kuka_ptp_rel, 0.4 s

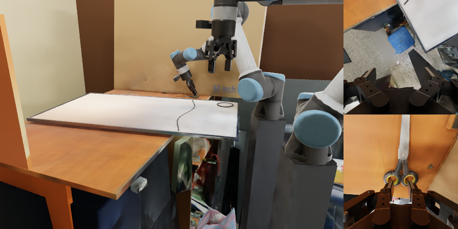R joints -231 -59 97 -108 -110 -39, 378 -616 36, -47 3 -88, -13 -99 3, 27. L joints -204 -117 116 -90 -89 19, 333 230 307, 3 0 -100, -68 -73 -2, 85. Camera 453 1097 430, 5 -95 -31, -100 -5 0

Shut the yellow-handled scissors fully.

R: PTP_REL {A1 0.01, A2 -2.26, A3 -1.75, A4 4.01, A5 0.00, A6 0.01}
R: GRIP(26.6)
